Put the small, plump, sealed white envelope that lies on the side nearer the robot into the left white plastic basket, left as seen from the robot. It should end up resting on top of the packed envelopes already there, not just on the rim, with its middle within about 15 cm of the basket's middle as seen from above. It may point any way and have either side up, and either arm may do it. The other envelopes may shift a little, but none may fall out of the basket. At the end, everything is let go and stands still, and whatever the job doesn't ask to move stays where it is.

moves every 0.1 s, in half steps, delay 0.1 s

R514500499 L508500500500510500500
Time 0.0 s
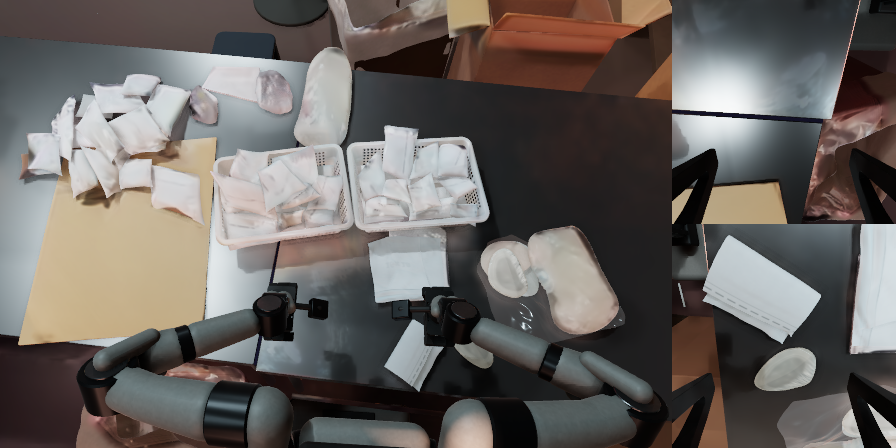C564 R559775318498600499504502600089e613689262 L469779321498600498497498400089e413690272

R528498503 L518506493498522500500
R554498501 L534506490498534500500
R570498499 L543510488496538500500
R584500498e498452454 L546510492498534500500e521490527
R582502498e494456458 L544510492498530500500e523490531
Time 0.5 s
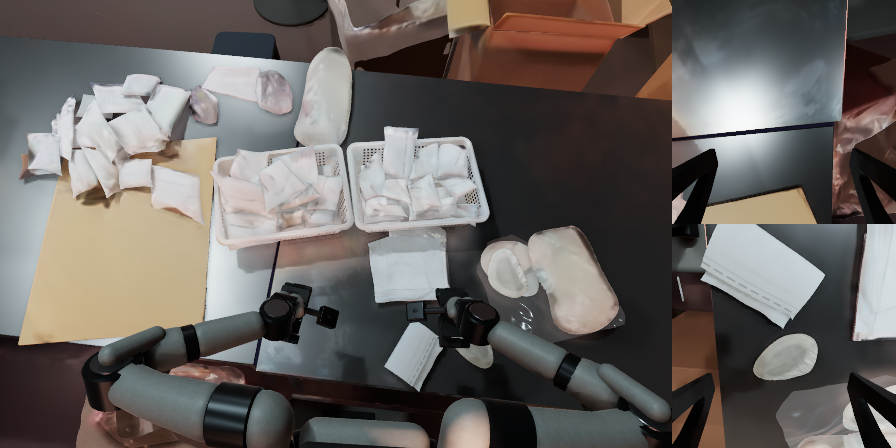C564 R569775316497600498502502600089e615684256 L476779320497600499475499403089e415690274

R578492506 L546506498500528500500
R577488512 L546508496500528500500
R580494504 L543514488496528500500
R580496502 L541514486496528500500
R578496500 L544512490498530502500e528498533
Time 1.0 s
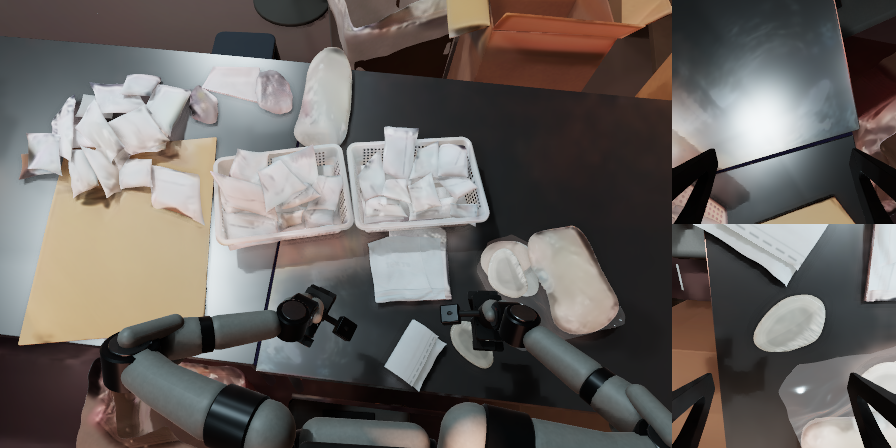C564 R587775316497600498503502600089e614676247 L487780319498600500453499412089e420690281

R578498498 L545514488498530502500e532498535
R572500499 L546510494498528500500
R570500499 L552512492498532500500
R566500499 L555518487498538502500
R552500500 L565518485498542502500
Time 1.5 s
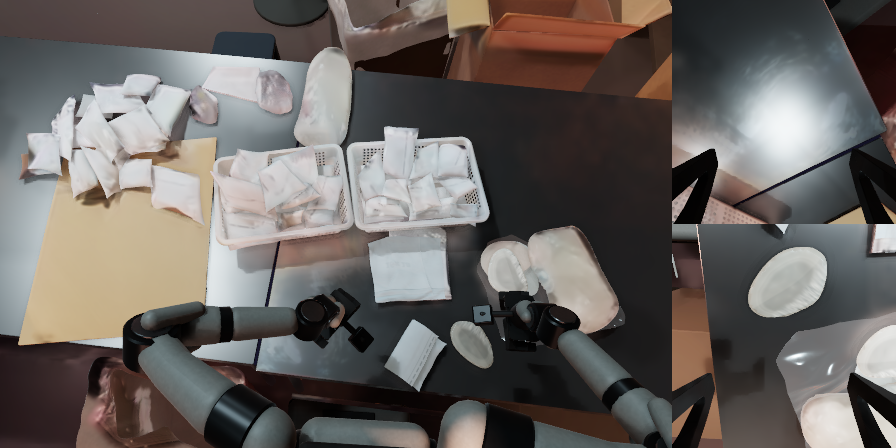C564 R605775315498600499503501600089e614673242 L500782318498600501432499426089e427691289

R536500500 L565518485498542502500
R514500501 L563520487498542500500
R506500504 L563522485496542500500
L561524487498540502500
L563522487498540502500
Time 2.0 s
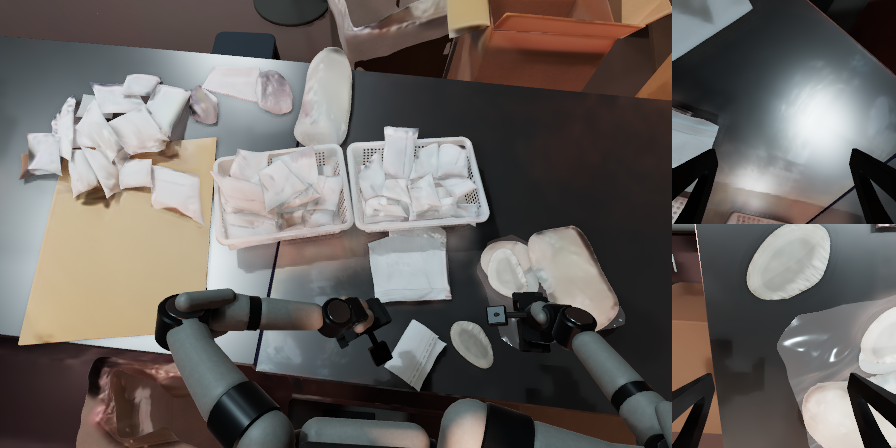C564 R611775315498600499503502600089e614673242 L517785316499600501411500455089e437695298

L565524483498542500500
L565526483498542500500
L563528485498542502500
L565526487498540502500
L568526489498540500500
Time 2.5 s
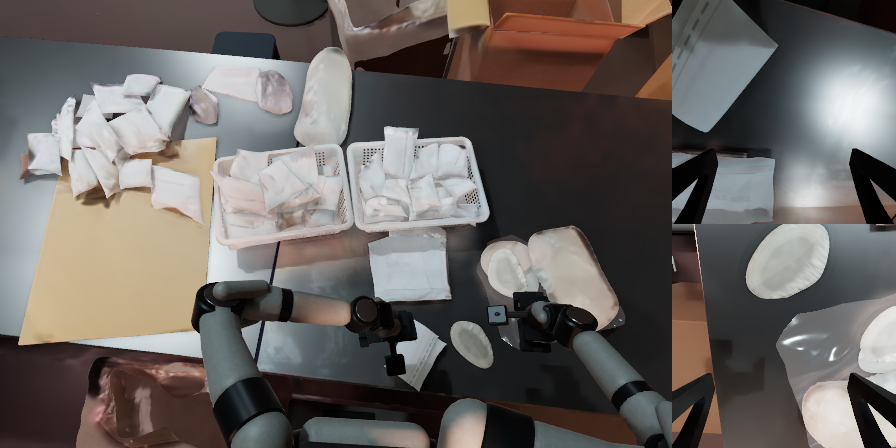C564 R611775315498600499503501600089e614673242 L533790314499600501401499489089e451701305

L565528487498542500500
L563530487498542500500
L563530487498540498500
L541520488498524498500
L535520488498520498500
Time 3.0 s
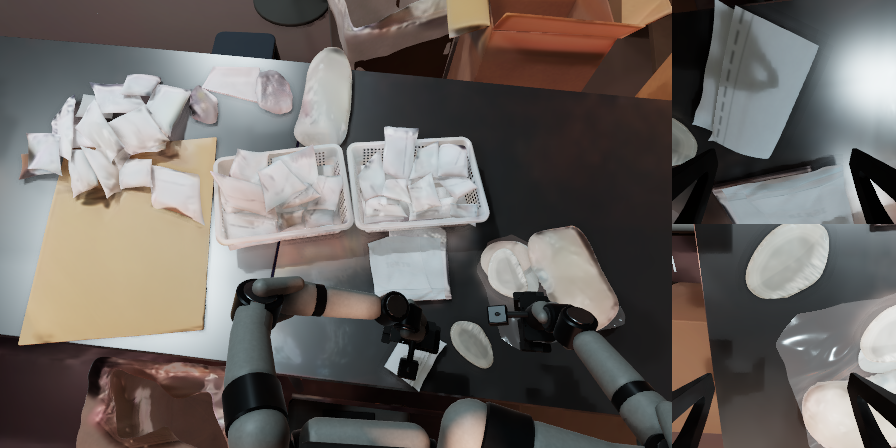C564 R612775315498600499504501600089e614673242 L547796312499600501402498522089e466707308

L534522492500524500500
L536524492500524500500
L528514489498518498500
L520514491498516498500
L516516495498518498500
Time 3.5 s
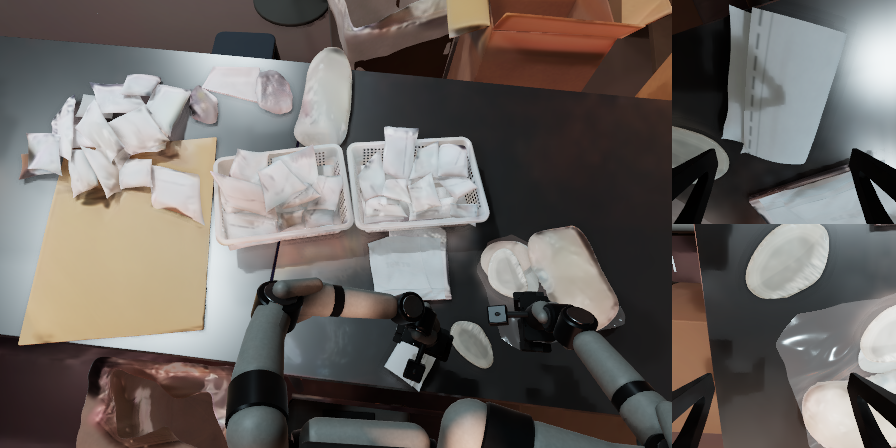C564 R612775315498600499504501600089e614673242 L554799311499600501408499538089e474710309

L516516495498518500500
L514512493498516500500
L512510493500512498500
L508508496500508498500
L506510494498512500500
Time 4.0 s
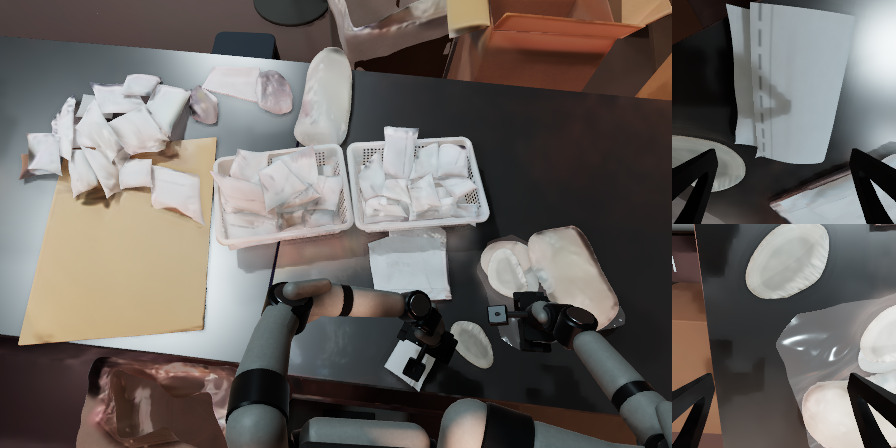C564 R612775315498600499504501600089e614673242 L557801311500600501413500549089e478711308

L506512494498516500500
L508512494498516500500
L506510494498512500500
L504508496500506500500
L500506496
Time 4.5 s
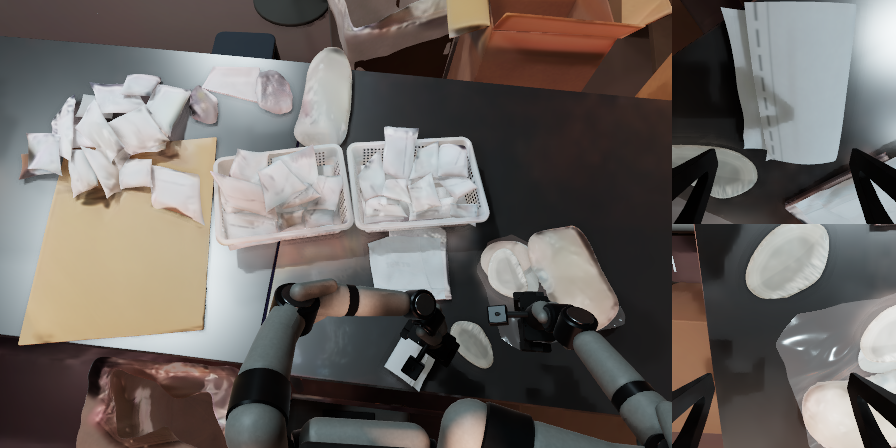C564 R612775315498600499504501600089e614673242 L559803311501600501418500557089e481712308

L500506496
L498506494
L498506494
L498504496
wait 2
L492512496
L484522493
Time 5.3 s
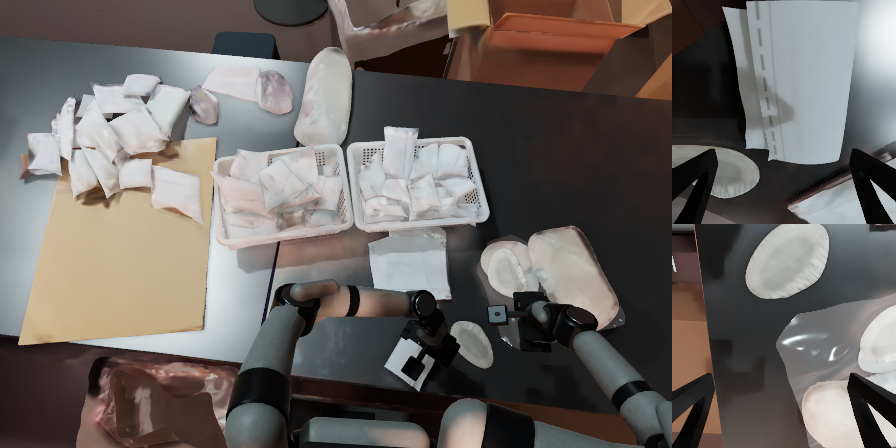C564 R612775315498600499504501600089e614673242 L559803310501600501418501558089e481712308

L479540489
L475554489
L482562493
L488558499
L494540498
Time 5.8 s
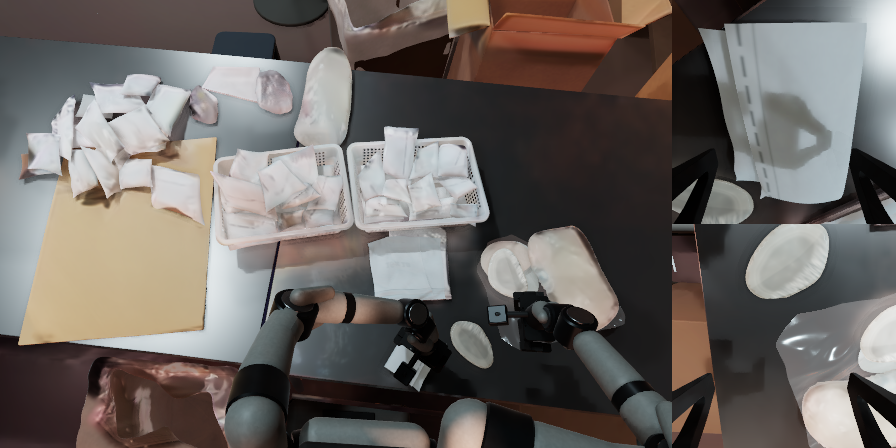C564 R612775315498600499504501600089e614673242 L555814309501600501419500559089e481717307

L504530494
L504528498
L496530498
L498520496
L500516498
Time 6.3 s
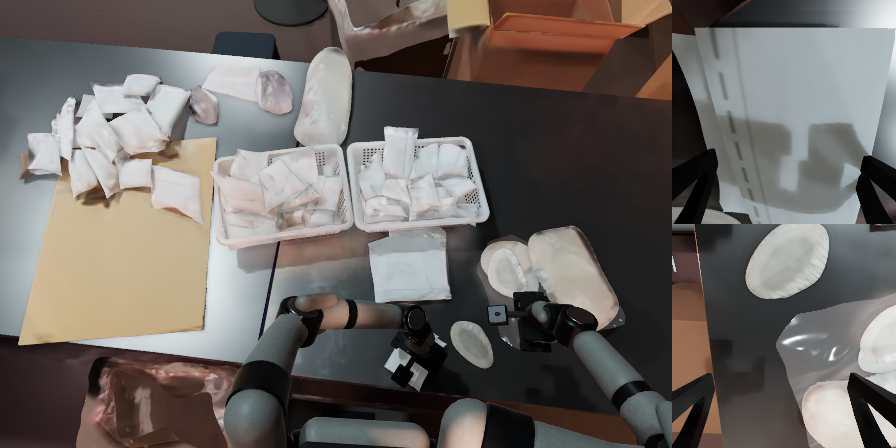C564 R612775315498600499504501600089e614673242 L555821308501600500419501558089e483722305

L498516498
L498514498
L496514498
L498510500
L498512500
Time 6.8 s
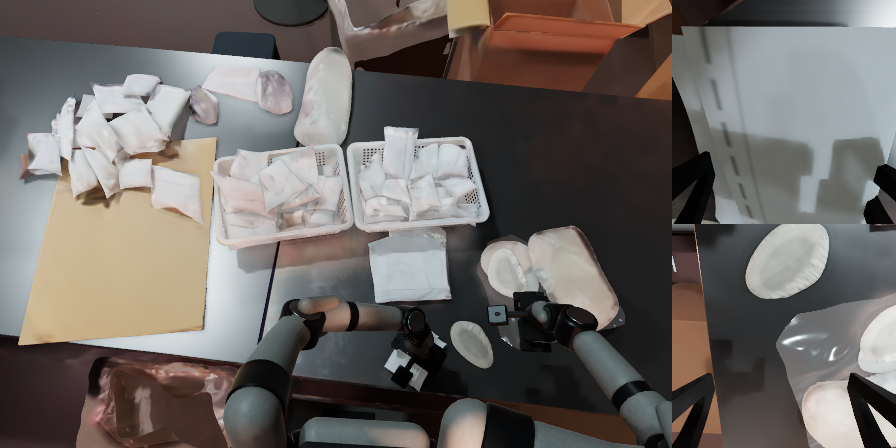C564 R612775315498600499504501600089e614673242 L556824309501600501418501558089e484724304

L498512500
L498510498
L498506498
L498504498
L498502498
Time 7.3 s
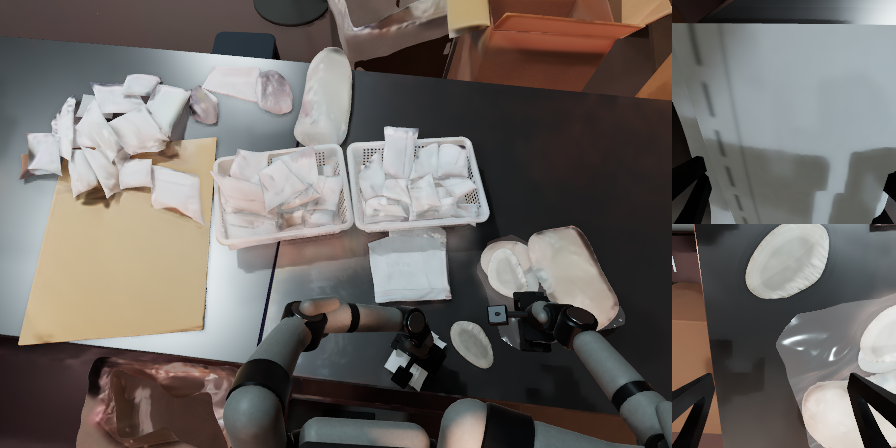C564 R612775315498600499504501600089e614673242 L556826309502600501418501558089e485725304

L496502500
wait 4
L498500500498500500495
L498500500498498500495
L500500500500498502492
L502500502500500500492
L500500500500500500492
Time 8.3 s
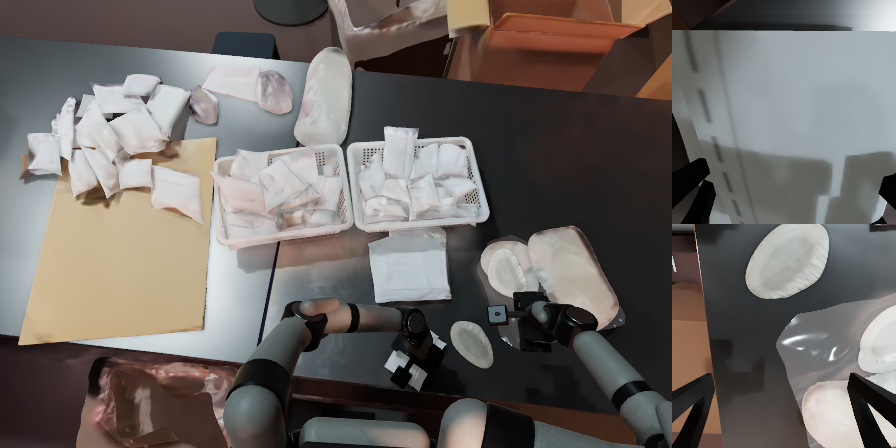C564 R612775315498600499504501600089e614673242 L555826309501600500418501558080e485725304

L500500500500500500492
L502498498500500500492
L502498498500500500492
L502500500500500500492
L500500500500500500492
